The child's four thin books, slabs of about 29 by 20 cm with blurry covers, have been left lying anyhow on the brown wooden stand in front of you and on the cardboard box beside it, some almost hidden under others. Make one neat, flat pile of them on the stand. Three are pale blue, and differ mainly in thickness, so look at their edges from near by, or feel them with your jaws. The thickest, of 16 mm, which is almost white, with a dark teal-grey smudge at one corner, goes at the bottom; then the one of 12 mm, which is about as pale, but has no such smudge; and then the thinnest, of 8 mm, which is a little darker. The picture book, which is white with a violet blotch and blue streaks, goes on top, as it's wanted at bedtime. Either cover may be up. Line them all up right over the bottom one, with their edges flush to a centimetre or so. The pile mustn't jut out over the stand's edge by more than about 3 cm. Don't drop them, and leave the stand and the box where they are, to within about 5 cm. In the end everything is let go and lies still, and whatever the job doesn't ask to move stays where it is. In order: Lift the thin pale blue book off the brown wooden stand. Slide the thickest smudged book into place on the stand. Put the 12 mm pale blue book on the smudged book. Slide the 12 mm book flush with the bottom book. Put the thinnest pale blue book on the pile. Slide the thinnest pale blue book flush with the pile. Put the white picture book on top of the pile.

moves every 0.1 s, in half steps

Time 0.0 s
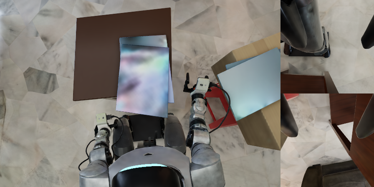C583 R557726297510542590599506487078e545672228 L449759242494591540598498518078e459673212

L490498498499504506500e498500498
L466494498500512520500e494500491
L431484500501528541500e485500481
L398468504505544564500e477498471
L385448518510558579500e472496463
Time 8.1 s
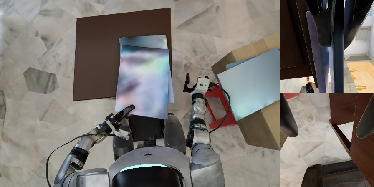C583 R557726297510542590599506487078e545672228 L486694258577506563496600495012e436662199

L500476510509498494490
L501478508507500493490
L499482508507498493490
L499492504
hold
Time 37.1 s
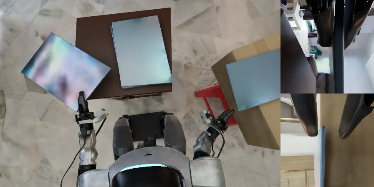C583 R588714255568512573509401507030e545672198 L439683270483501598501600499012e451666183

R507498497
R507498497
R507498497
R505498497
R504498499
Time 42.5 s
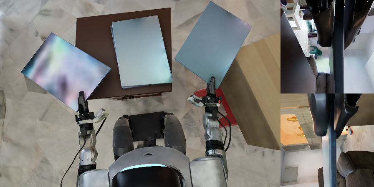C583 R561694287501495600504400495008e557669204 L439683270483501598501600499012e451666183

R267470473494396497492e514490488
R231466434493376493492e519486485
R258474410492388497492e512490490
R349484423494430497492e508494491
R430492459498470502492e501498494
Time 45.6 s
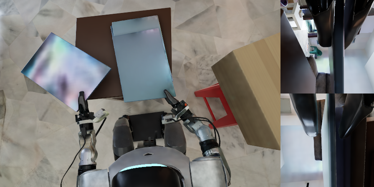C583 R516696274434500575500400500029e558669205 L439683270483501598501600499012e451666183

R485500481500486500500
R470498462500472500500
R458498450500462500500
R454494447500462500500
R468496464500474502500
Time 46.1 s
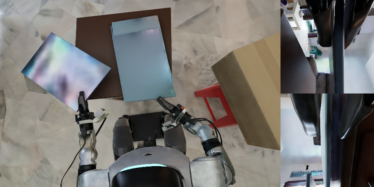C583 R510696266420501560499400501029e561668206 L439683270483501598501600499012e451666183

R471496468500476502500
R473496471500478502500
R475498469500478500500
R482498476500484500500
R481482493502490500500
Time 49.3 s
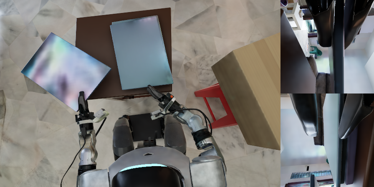C583 R501692278422500563501400502029e554672213 L439683270483501598501600499012e451666183

R499498516
R500498510
R501498506
R501498506
R499498504
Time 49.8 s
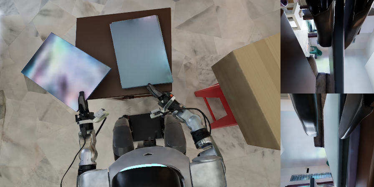C583 R501692279424500564501400501029e554672214 L439683270483501598501600499012e451666183

hold
hold
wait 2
R513502494500502502500e503498492
R546502480499506504500e511494470
R587504456501514506500e519488436
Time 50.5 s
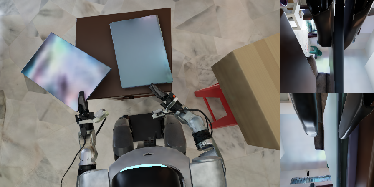C583 R506693278426500568501400501029e555671210 L439683270483501598501600499012e451666183

R618502431502516502500e525476415
R624494420502516498500e524468409
R609488424503512496500e522464421
R575486444503506496500e513472448
R538490470e508484475
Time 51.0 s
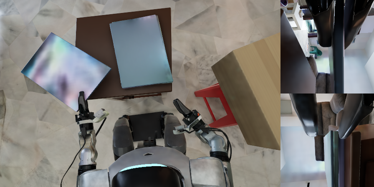C583 R527692264434500575500400500029e559666195 L439683270483501598501600499012e451666183

R515496486
R504500491
R504502491
R504504491
R502504490
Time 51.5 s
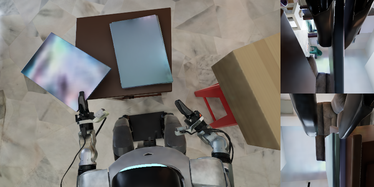C583 R528691263434499575500400499029e559665194 L439683270483501598501600499012e451666183

R501502494
hold
hold
hold
L530504513500512500490e498504510
L610510542501546496490e496514534
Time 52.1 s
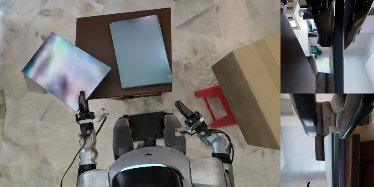C583 R528692263433500575500400500029e559665194 L439683271483501599501600499012e451666183

L711516560501586494490e493524564
L785520544498618498490e492526582
L707520512496584499490e496514554
L674526482493574505490e498510546
L617522480495550505490e500506536
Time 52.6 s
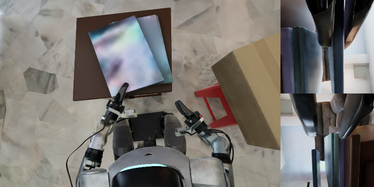C583 R528692263433500575500400500029e559665194 L483685279546501589500600499012e450670196

L586512485497538504490e499504528
L549504484498520498490
L509500497
L501498504
L506496501
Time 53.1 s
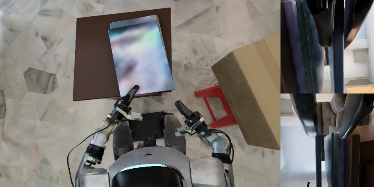C583 R528692263434500575500400500029e559665194 L491687277556503582498600499012e449670199

L506496501
L506496501
L504496501
L504496503
hold
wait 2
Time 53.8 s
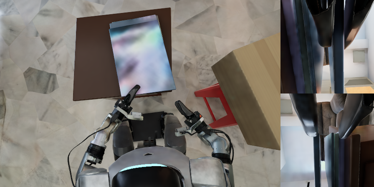C583 R528692263434500575500400500029e559665194 L492686277557501582499600499012e450671200

hold
L498512500
L498524502
L498534502
L500532500
L500528498
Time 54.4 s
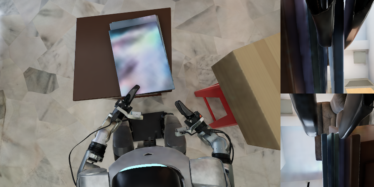C583 R528692263434500575500400500029e559665194 L491691277556501583500600498012e450671201

L500524498
L500518498
L500516498
L500514498
L500512498
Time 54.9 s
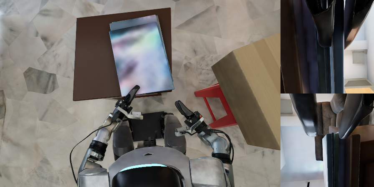C583 R528692263434500575500400500029e559665194 L491693278556500583500600500012e451671202

L501510496497502504519
L501508496497500504519
L501512496495500503515
L499520496491500506500
L499520496491500505500
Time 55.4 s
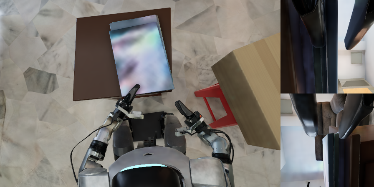C583 R528692263434500575500400500029e559665194 L491692278556498583501600501030e451672202

L497516495495500505500
L499510496
L504506487
L510502477
L515498470
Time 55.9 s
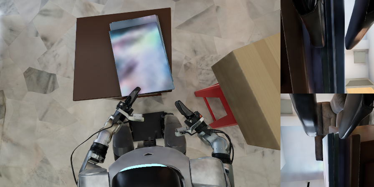C583 R528692263434500575500400500029e559665194 L492694275556501583500600499030e452671200

L517494473
L516494478
L516494480
L514494480
L514494480
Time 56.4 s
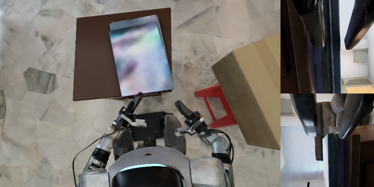C583 R528692263434500575500400500029e559665194 L494694270556501583499600499030e452671196

L513494482
L513496484
L511496484
L511496486
L510496488
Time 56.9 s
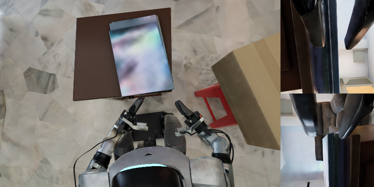C583 R528692263434500575500400500029e559665194 L496693267556501583499600499030e453671193

L510496490
L509486495
L509474504
L511468508
L507476505
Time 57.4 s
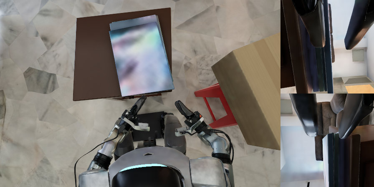C583 R528692263434500575500400500029e559665194 L497690267557501582498600500030e453671192

L504488501
L500496498
hold
hold
hold
hold
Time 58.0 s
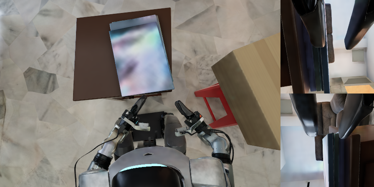C583 R528692263434500575500400500029e559665194 L498689267557501582499600500030e453670192

hold
hold
L493498507
L485498514
L483498515
L487500518498498500500
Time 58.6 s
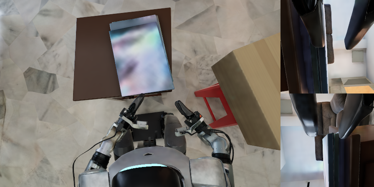C583 R528692263434500575500400500029e559665194 L496688269556500583499600500030e452670193

L492502521498496500500
L496502524500494500500
L496502524500494500500
L494502523500494500500
L492500523500494500500
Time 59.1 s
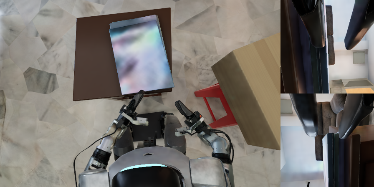C583 R528692263434500575500400500029e559665194 L496689272555501584500600499030e453671196

L493500519500494500500
L493500517502494502500
L495498517502494502500
L495498517502494502500
L495498517
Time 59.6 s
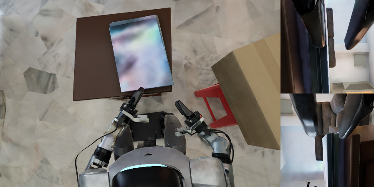C583 R528692263434500575500400500029e559665194 L495689275552501585500600498030e454672197

L495498515
L495498515
L495498515502496500500
L495498515
L495498515
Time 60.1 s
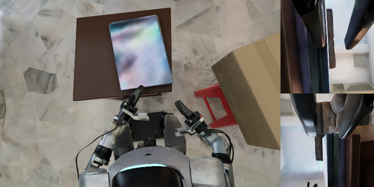C583 R528692263434500575500400500029e559665194 L495689276552501586500600499030e454672198

L495498515502496500500
L495496515
L495496515502494500500
L495496515
L495496515
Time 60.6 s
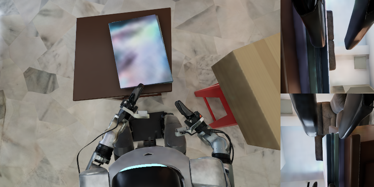C583 R528692263434500575500400500029e559665194 L495689278550501587500600499030e455673199

L496498511
L496498509
L497498508
L497496508
L497496508
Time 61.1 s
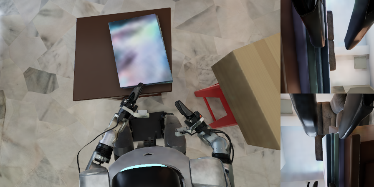C583 R528692263434500575500400500029e559665194 L495689279550501587500600499030e455673200

L497496506
L499496504
hold
hold
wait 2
L493500493e500498490
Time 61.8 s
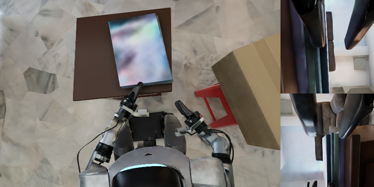C583 R528692263434500575500400500029e559665194 L494689280549501587500600499030e455673199

L474500477500498498500e497496471
L451500455e495490448
L442500437e493484434
L442498435502504502500e493480438
L460496448e494484456
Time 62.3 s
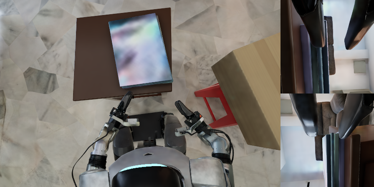C583 R528692263434500575500400500029e559665194 L483689270547500588500600500030e455670190

L481498470e496490477
L496500487
L501504492
L501506492
L501504492
L501504492
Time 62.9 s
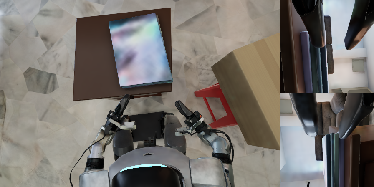C583 R528692263434500575500400500029e559665194 L482688268548500588499600501030e454669188

L501504494
L500504498
hold
hold
hold
hold
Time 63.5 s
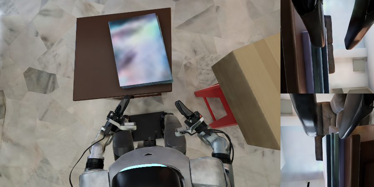C583 R528692263434500575500400500029e559665194 L482689267548500588499600500030e454669187

hold
hold
hold
hold
hold
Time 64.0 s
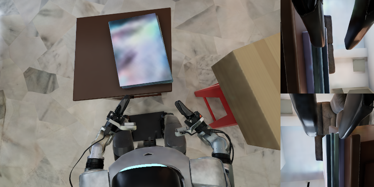C583 R528692263434500575500400500029e559665194 L482689267548500588500600500030e454669187

hold
hold
hold
hold
hold
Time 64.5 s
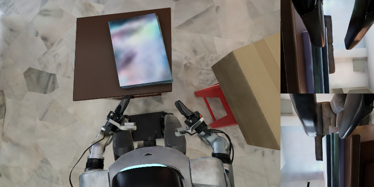C583 R528692263434500575500400500029e559665194 L482689267548500588500600500030e454669187

done
